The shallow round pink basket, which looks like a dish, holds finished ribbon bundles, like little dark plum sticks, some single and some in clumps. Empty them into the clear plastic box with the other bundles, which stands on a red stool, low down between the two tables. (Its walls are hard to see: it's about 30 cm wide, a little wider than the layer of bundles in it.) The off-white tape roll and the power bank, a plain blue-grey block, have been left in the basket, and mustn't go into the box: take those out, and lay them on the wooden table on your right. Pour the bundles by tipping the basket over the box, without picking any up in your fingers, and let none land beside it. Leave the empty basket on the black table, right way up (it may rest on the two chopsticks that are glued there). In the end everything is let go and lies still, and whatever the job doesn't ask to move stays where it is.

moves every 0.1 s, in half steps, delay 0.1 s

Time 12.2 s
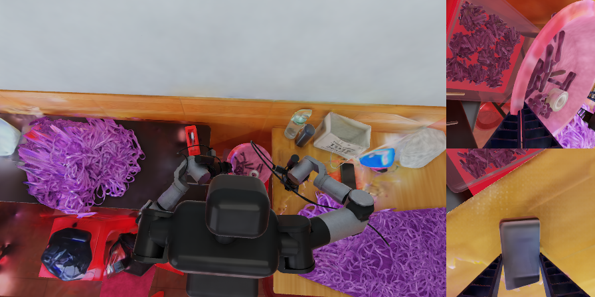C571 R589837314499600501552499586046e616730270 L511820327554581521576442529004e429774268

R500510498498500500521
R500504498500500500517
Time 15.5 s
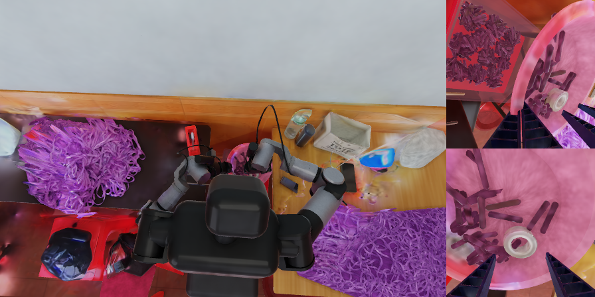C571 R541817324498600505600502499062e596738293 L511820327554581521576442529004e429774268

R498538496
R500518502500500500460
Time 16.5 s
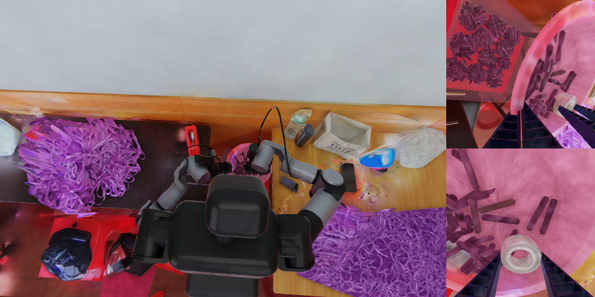C571 R541814323498600504600502497050e597737293 L511820327554581521576442529004e429774268

R500444502
R498460502
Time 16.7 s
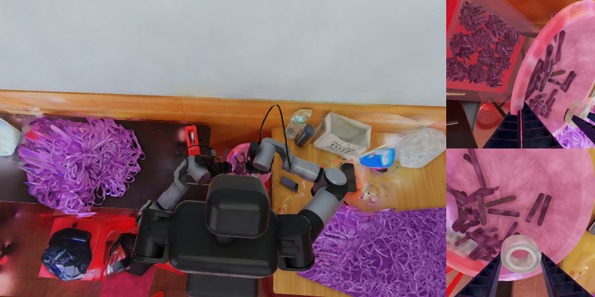C571 R541808323498600504600502498050e598735293 L511820327554581521576442529004e429774268

R498480500
R500492502e505484506
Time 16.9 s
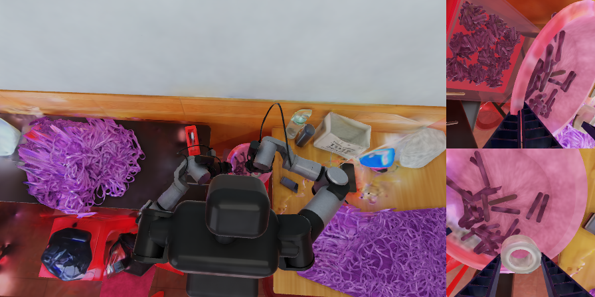C571 R541806323498600504600502498050e598733294 L511820327554581521576442529004e429774268

Re504486504
hold
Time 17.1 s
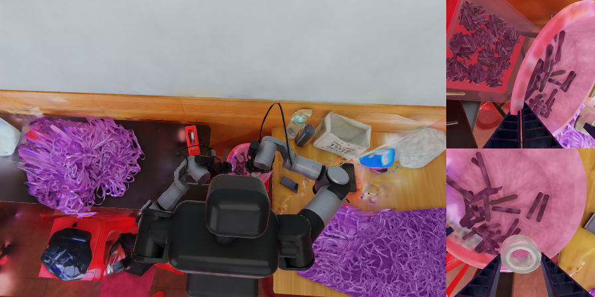C571 R541806323498600505600502498050e598732294 L511820327554581521576442529004e429774268

hold
hold
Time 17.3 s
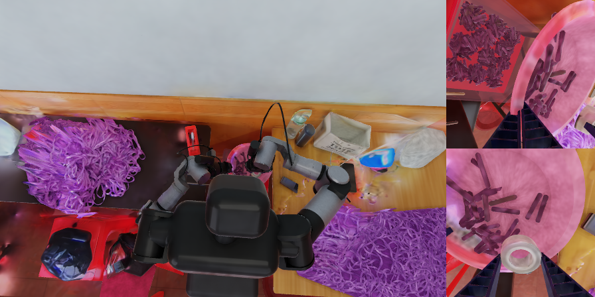C571 R541806323498600504600502498050e599731294 L511820327554581521576442529004e429774268

R531498513500494500490
R563498528500488500490
R601498545500482498490
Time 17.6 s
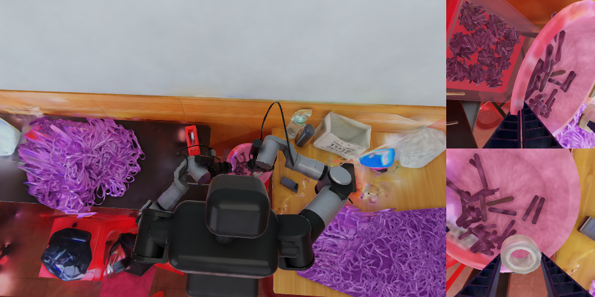C571 R547805326498600504600502503050e602729292 L511820327554581521576442529004e429774268

R617498551498474498490
R628498556498470496490
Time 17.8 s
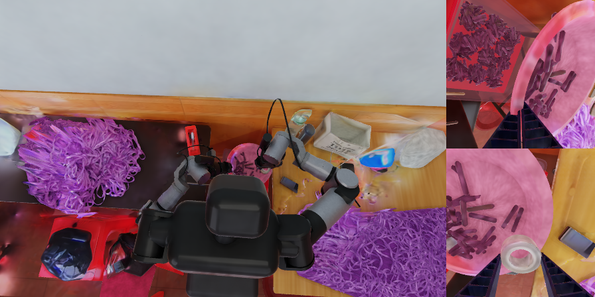C571 R559805331498600503599502515050e606726290 L511820327554581521576442529004e429774268

R628498556498468496490
R613530551498470496490
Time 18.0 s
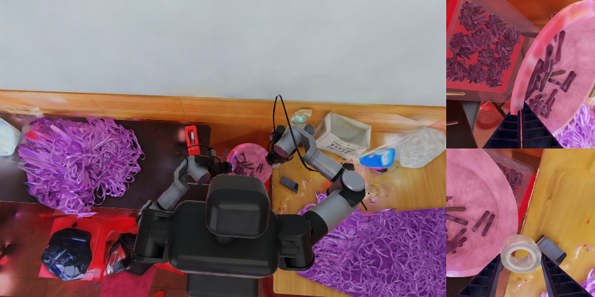C571 R572805336499600502596501529050e608724288 L511820327554581521576442529004e429774268

R601562547500472498490
R558602521498476498490
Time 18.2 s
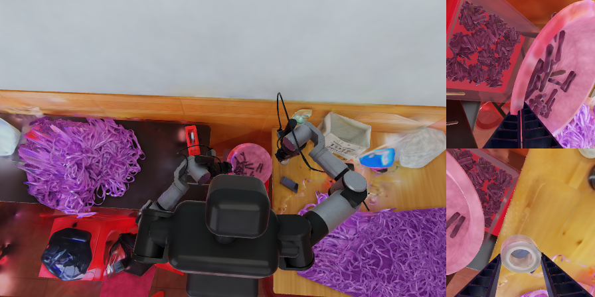C571 R582811342499600502591501541050e607725288 L511820327554581521576442529004e429774268

R527624505498482496490
R504608496496490498490
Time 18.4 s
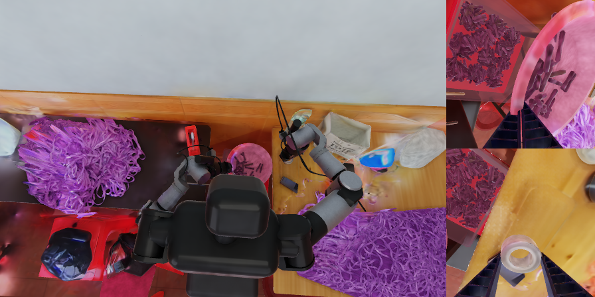C571 R584824343499600502588500548050e605730289 L511820327554581521576442529004e429774268

R508578495
R506550499
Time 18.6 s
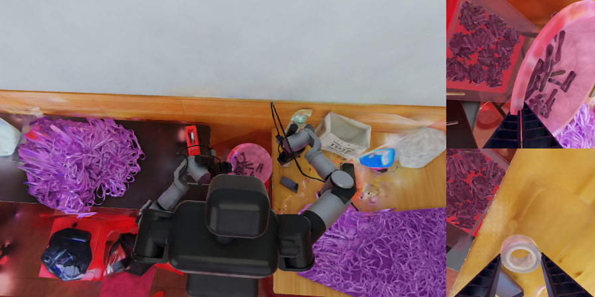C571 R585832343500600501588500548050e602734290 L511820327554581521576442529004e429774268

R504536498
R504518500500500500517
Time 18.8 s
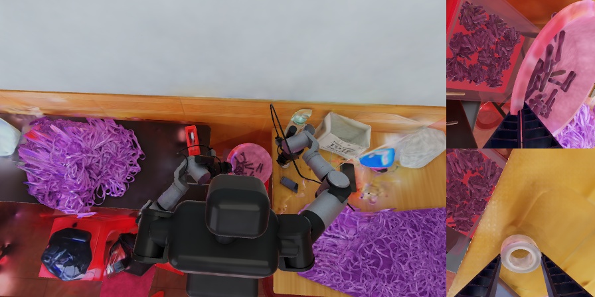C571 R585836343500600501588500548050e600736290 L511820327554581521576442529004e429774268

R504508498500500500517
R502504500500500500514
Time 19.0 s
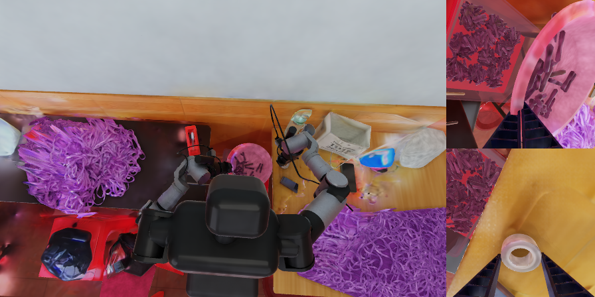C571 R585837342500600500588500548063e600737290 L511820327554581521576442529004e429774268

hold
hold
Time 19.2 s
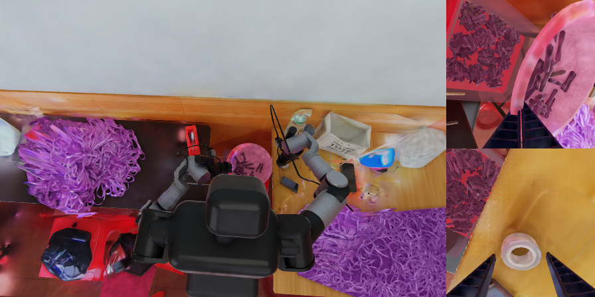C571 R585837342500600500588500548065e600737290 L511820327554581521576442529004e429774268

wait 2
R502458500 L508506477488492497497
R504418498 L514512454477486494496
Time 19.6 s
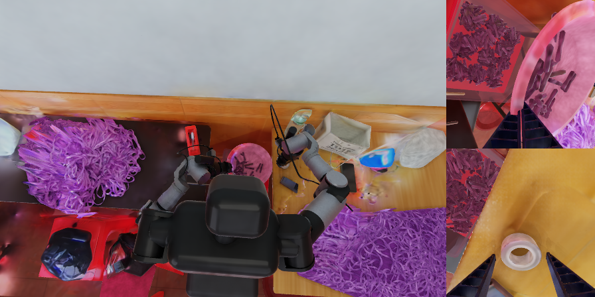C571 R585834341500600499588500547065e601735290 L512820326555581520575442533004e430774267

R523396492 L521516430465480489497
R538396476 L528518415456476486497e503506464
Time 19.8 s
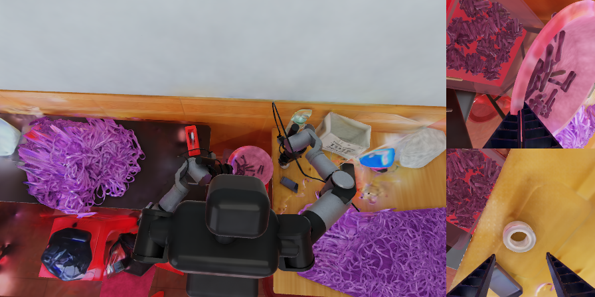C571 R587824341499600500588500548065e606729287 L514822319556581514570444545004e431775264

R540424476 L536512410456474486497e503504464
R528452479 L539508408457474488497
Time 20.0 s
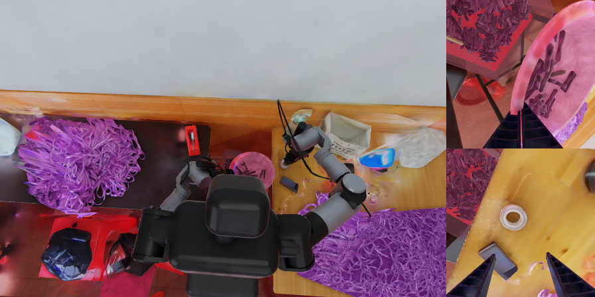C571 R592815339500600501588500547065e611724284 L517823311559580507561449561004e432776260

R513478487 L548498411454474486497
R504494498 L548492415454474484497e509502463
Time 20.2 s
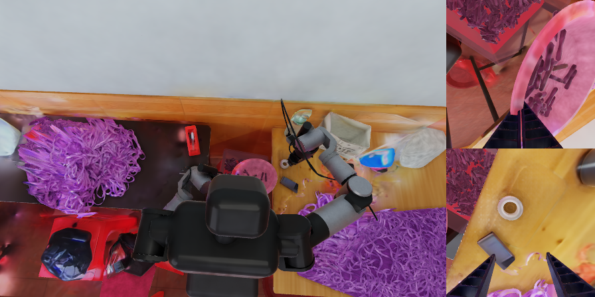C571 R594812337500600501588500547065e612722283 L522823301563578500552458574004e434776255

L543488430454474484496e498500476
L535490442456476486497
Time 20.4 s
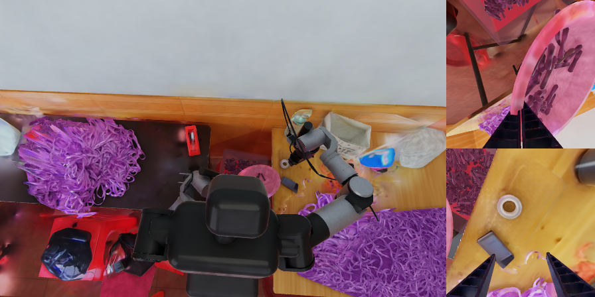C571 R594812337500600501588500548065e612722282 L527821294568573494542469585004e435776252

L526492461461476488497
L518494476461478490497e491498495
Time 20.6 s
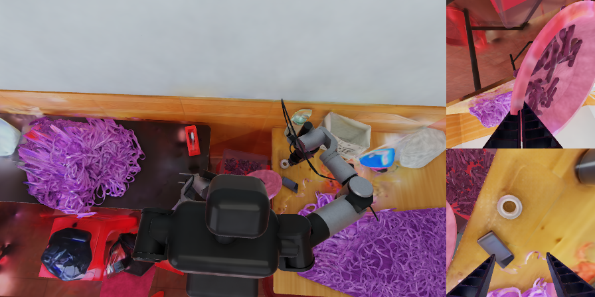C571 R594812337500600501588500548065e612722282 L531820290572568490533480592004e435776250

L507500491463478489497e477498510
L498508500467482491497
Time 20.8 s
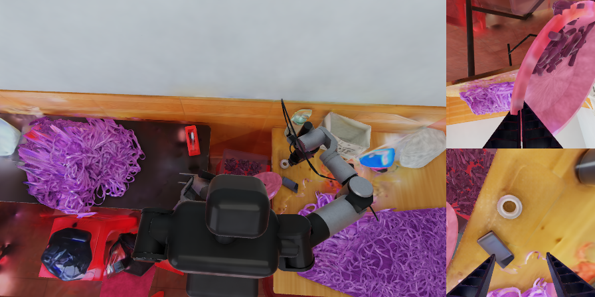C571 R594812337500600501588500548065e612722282 L532819289576563486524492597004e435776249

L493510509467480491497
L493508515467480491497
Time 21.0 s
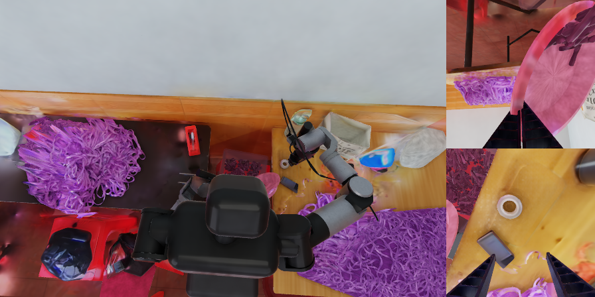C571 R594812337500600500588500548065e612722282 L532819290579559484517502598004e434776250

L496504520467480491497e480498524
L501502528467480491497e477496532
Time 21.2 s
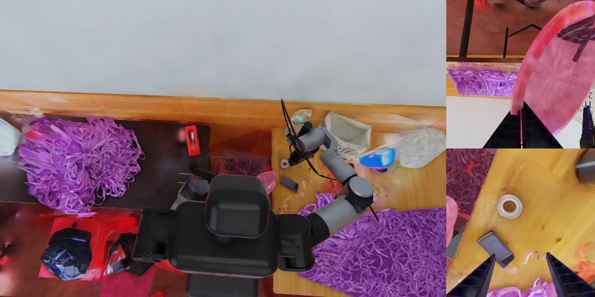C571 R594812337500600500588500548065e612722282 L532819292583553484510515598004e433776251

L503502530471482493497
L505496532469482491497
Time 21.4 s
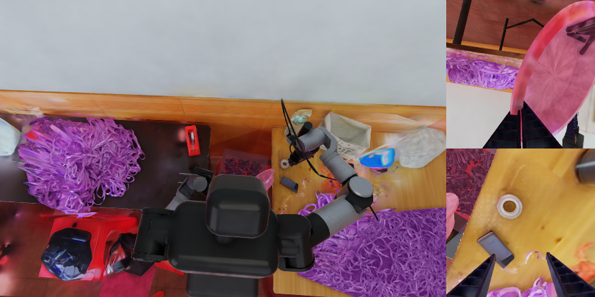C571 R594812337500600500588500548065e612722282 L532819295585549484504525597004e433776254

L505494532469482491497e496498522
L503496530469480493497e490498523
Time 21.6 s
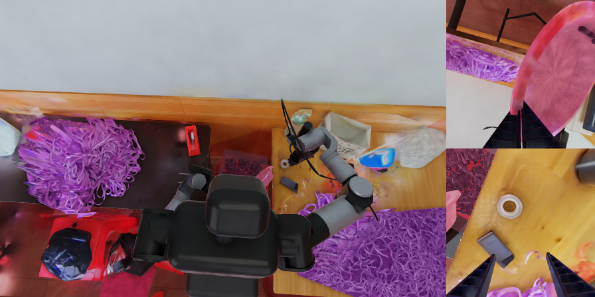C571 R594812337500600500588500548065e612722282 L533818299589543485499536593004e433776256

L502500520475486494497
L503502512481490494497
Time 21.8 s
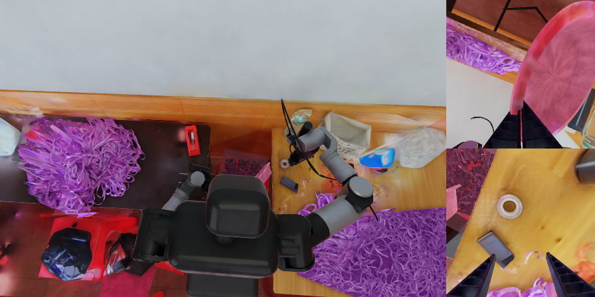C571 R594812337500600500588500548065e612722282 L533817301590540486494545589004e433776257

L501502508490494497497
Le489498509
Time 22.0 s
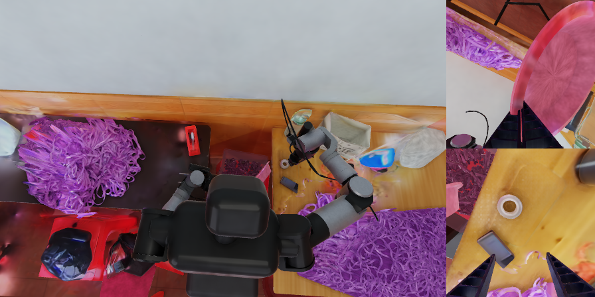C571 R594812337500600500588500548065e612722282 L534817302591538486493548587004e433776258

Le487498507
L498504496
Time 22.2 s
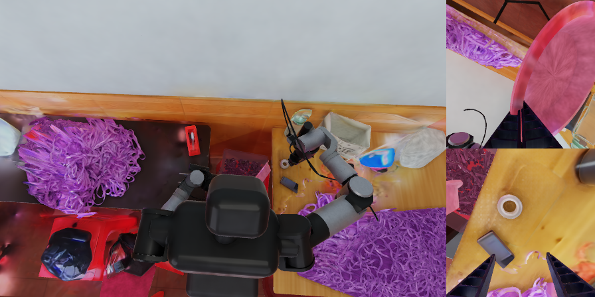C571 R594812337500600500588500548065e612722282 L533817302591538487493548587004e432776259

hold
hold
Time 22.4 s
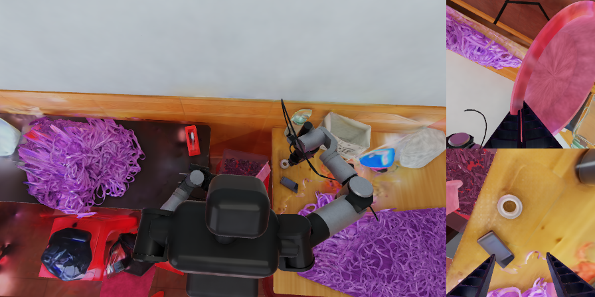C571 R594812337500600500588500548065e612722282 L533817302591538486493549587004e431775259

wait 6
L476476506515508505497
L455454510529518509497
L432430525546528514497
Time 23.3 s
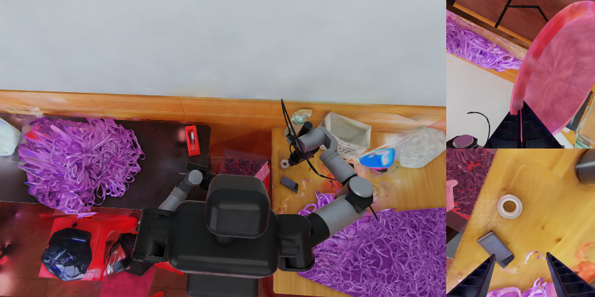C571 R594812337500600500588500548065e612722282 L528814302589543484497540592004e426774261

L417420532556532517497
L404424543560534516497
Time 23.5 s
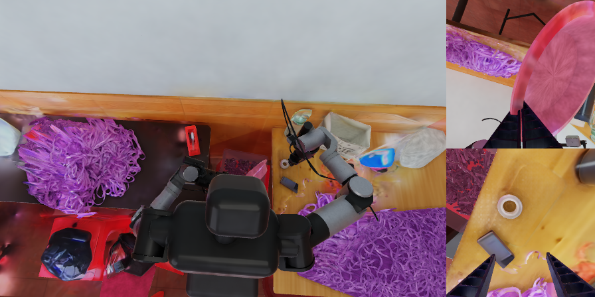C571 R594812337500600500588500548065e612722282 L519806305584552483506522597004e419771265

L400432546558534517497
L391438553556532517497
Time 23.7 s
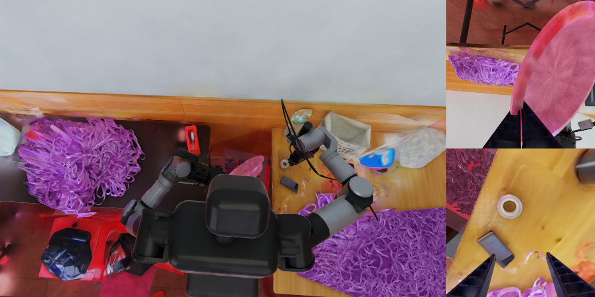C571 R594812337500600500588500548065e612722282 L508800310578560484518502598004e411765271

L383442555556532517497
L377450560556532517497
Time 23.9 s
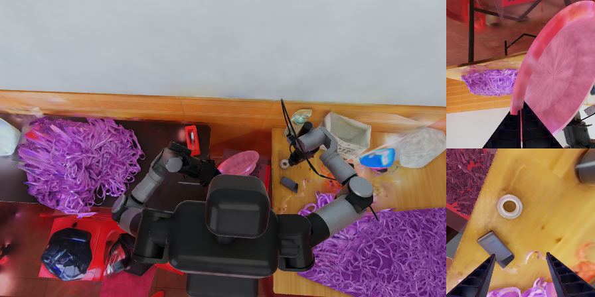C571 R594812337500600500588500548065e612722282 L496794315572568488531484594004e404759274

L375454560554530515497
L373460560552528515496
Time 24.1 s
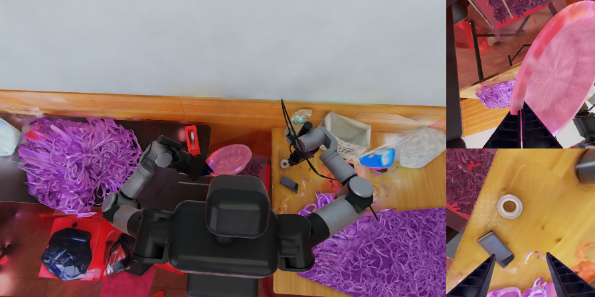C571 R594812337500600500588500548065e612722282 L482789321567574494543467584004e397752275

L371466559550528517496
L367480561546526516496
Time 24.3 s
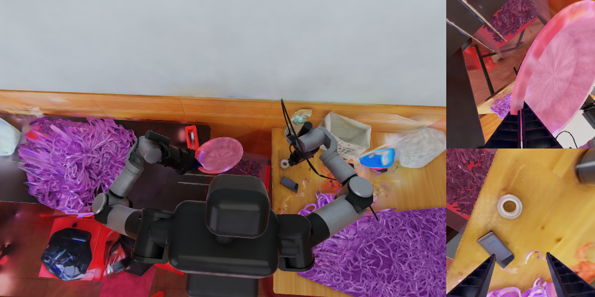C571 R594812337500600500588500548065e612722282 L469786327562578501555455571004e392747275

L367490563544524514497
L371524559540520514496
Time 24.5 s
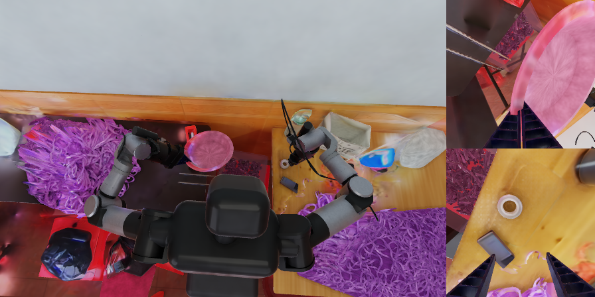C571 R594812337500600500588500548065e612722282 L455784334559581508564448556004e389743272

L379552556535518513496
L404590545525512510496
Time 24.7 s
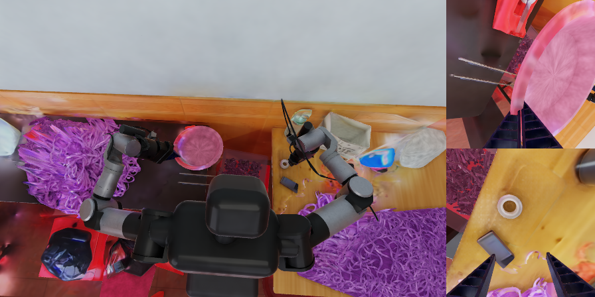C571 R594812337500600500588500548065e612722282 L443790339556582515571444542004e388742270

L427614537519508506496
L452632521510506503497
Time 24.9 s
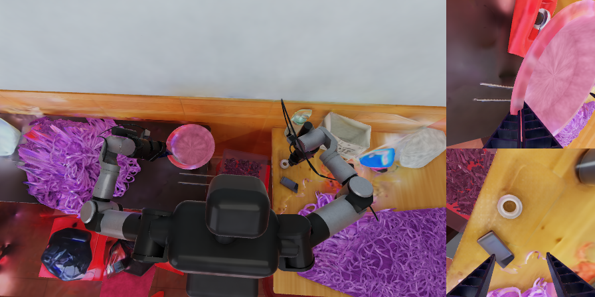C571 R594812337500600500588500548065e612722282 L435801344554582519574442534004e389745269

L465634517506502501496
L483606510
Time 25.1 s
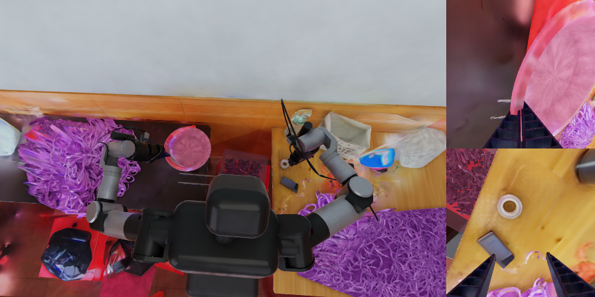C571 R594812337500600500588500548065e612722282 L431815346555581521575442530006e392749269

L490582505500498502494
L494558501498498502491
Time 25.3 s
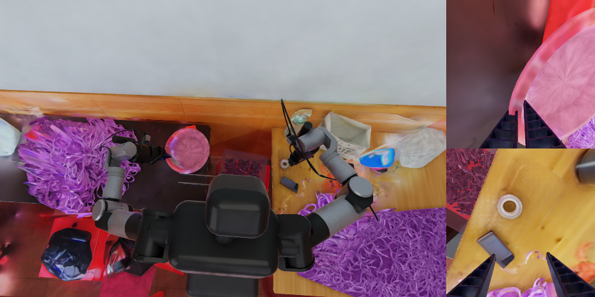C571 R594812337500600500588500548065e612722282 L431823347555581522575441530012e395752271

L496542496498498502488
L494526497498500502527
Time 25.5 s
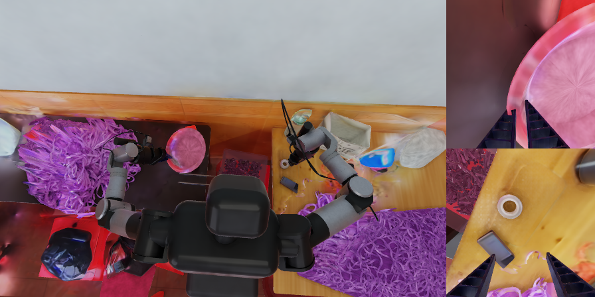C571 R594812337500600500588500548065e612722282 L431826347555581522575441531015e396754271

L495516494498500502526
L500504498500500502519
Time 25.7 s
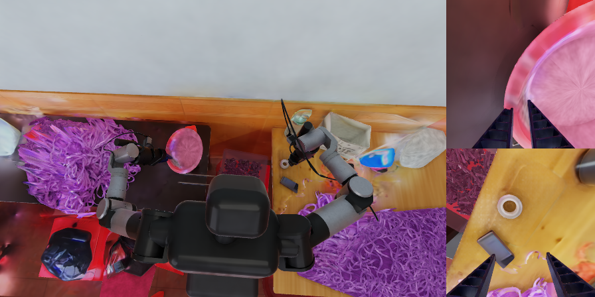C571 R594812337500600500588500548065e612722282 L430828346554581521575442532036e397754271

hold
hold
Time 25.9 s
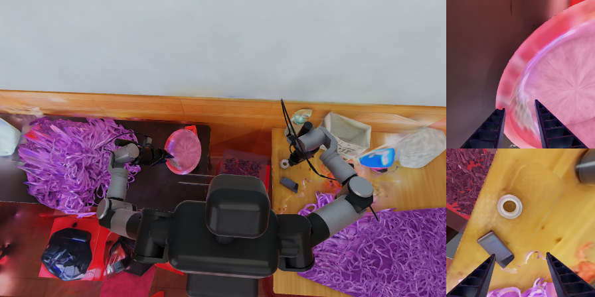C571 R594812337500600500588500548065e612722282 L430828346554582522575442531039e397754271

hold
hold
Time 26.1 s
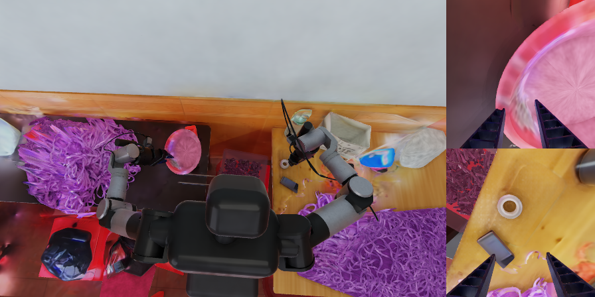C571 R594812337500600500588500548065e612722282 L430828346554582522575442531039e397754271

L479470492
L458436484
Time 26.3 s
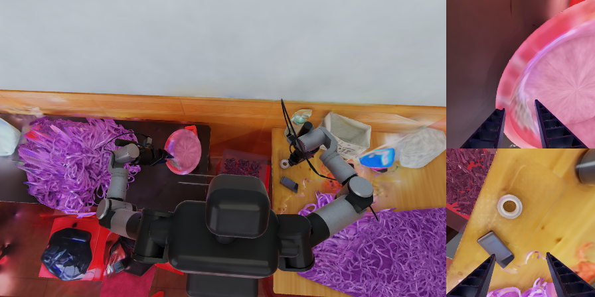C571 R594812337500600500588500548065e612722282 L429826345554582521575442531039e395752270

L451408487
L458400484
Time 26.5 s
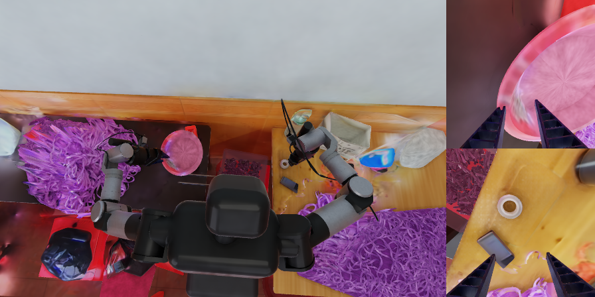C571 R594812337500600500588500548065e612722282 L424817344554582521575442532039e391748268

L471420491
L481446494
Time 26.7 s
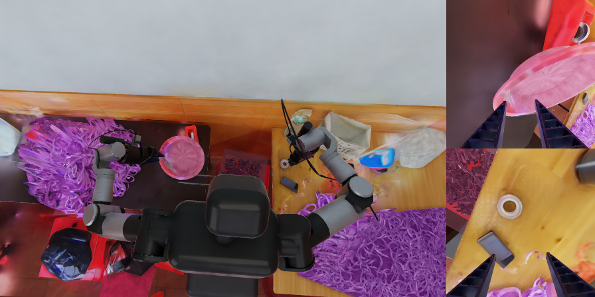C571 R594812337500600500588500548065e612722282 L420808343554582522575442531039e388745266

L492474497
L496492500
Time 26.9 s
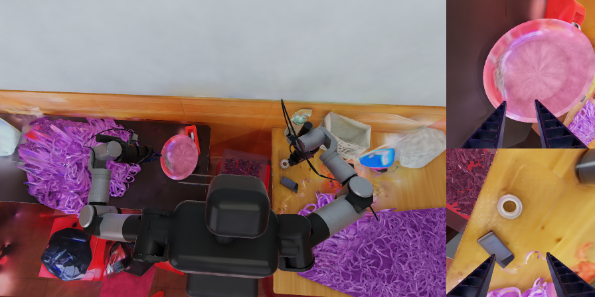C571 R594812337500600500588500548065e612722282 L419805342554582522575442531039e387743266

hold
hold
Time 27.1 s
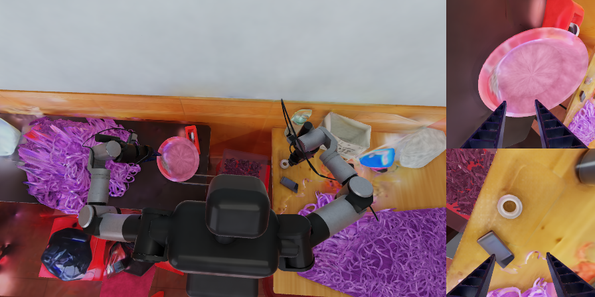C571 R594812337500600500588500548065e612722282 L419805342554582522576442531039e387743266

hold
hold
